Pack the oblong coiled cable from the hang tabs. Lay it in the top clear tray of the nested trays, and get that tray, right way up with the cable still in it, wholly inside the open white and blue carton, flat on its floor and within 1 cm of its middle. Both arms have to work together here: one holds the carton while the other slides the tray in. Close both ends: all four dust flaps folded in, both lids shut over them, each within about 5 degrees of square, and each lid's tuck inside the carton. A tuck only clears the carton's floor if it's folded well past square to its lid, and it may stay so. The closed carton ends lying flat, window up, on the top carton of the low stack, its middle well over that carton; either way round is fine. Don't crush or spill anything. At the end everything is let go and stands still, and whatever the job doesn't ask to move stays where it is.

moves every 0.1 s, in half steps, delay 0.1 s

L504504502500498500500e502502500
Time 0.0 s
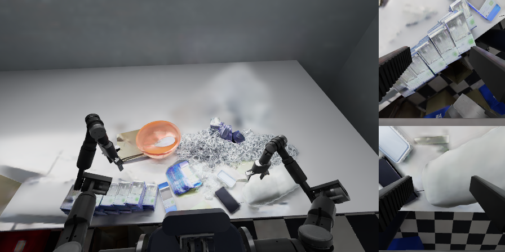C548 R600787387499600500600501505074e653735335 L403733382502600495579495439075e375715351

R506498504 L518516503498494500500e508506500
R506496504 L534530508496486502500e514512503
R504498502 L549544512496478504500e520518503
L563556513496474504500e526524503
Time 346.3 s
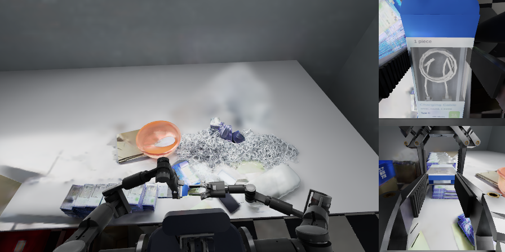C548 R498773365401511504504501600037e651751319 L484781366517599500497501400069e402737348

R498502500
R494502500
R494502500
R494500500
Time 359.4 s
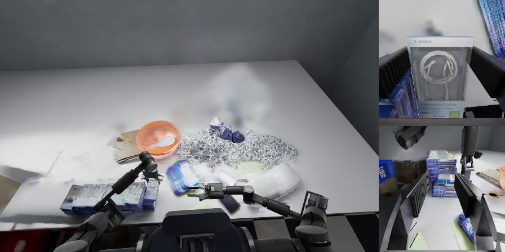C548 R496777365401511504504501600037e648754318 L441805393501600504599499489069e388751336

L496506496
L496506496
L496506496
L496504498
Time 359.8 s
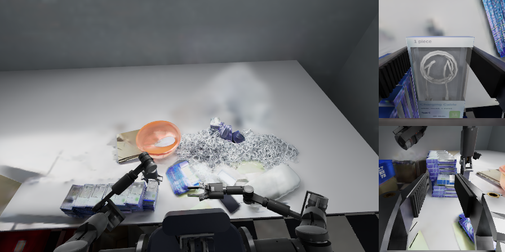C548 R496777365401511504504501600037e648754318 L440807393501600504599499490069e388751335

L496504498
L496504498
L496504496
hold
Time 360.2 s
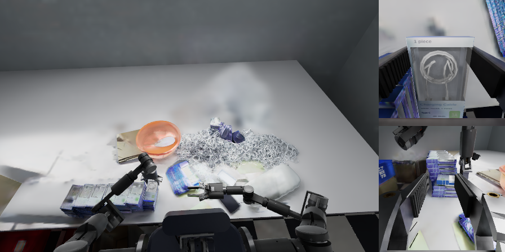C548 R496777365401511504504501600037e648754318 L439807392501600504599499489069e387752334

L500504498502500500500
L500504500
L498506498
L498506500
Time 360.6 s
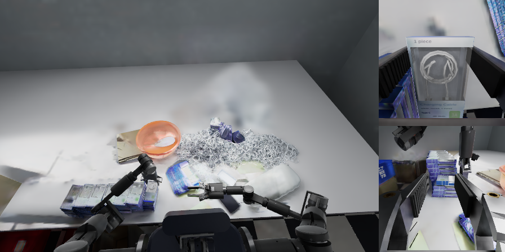C548 R496777365401511504504501600037e648754318 L439808392501600505599499489069e387753333

L498506498
L498504498
hold
hold
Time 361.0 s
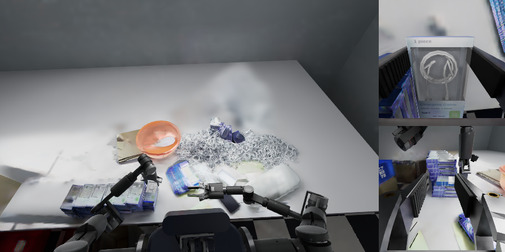C548 R496777365401511504504501600037e648754318 L439809392501600505599499489069e386753333

hold
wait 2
R500500500500500500538 L500500500500500500514
R500500500500500500538 L500500500500500500507
R500500500500500500528 L500500500500500500506
